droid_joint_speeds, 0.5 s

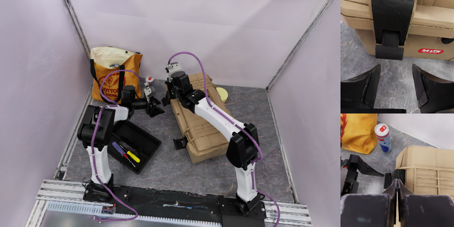R joints 41 120 111 -20 15 5, 471 62 232, 79 39 -47, 45 -89 1, 0. L joints -6 114 62 26 59 16, 444 111 117, 37 -90 -21, -91 -40 12, 60. Camera -144 30 953, 55 3 -84, 9 -100 3

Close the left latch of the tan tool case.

[-0.06, -0.04, -0.05, 0.02, -0.04, -0.02, 1.00, 0.01, -0.03, 0.02, -0.12, 0.00, 0.07, 0.27]
